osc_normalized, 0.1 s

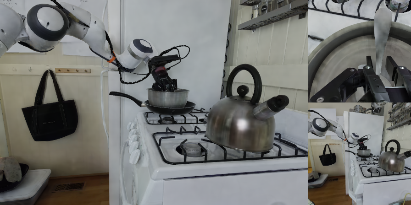R 645 -378 139, -26 -61 -75, -81 56 -17, 27. Camera -108 -661 251, 88 44 -17, 45 -89 4

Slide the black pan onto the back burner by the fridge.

[0.000, 0.000, 0.000, 0.000, 0.000, 0.000, 0.38]
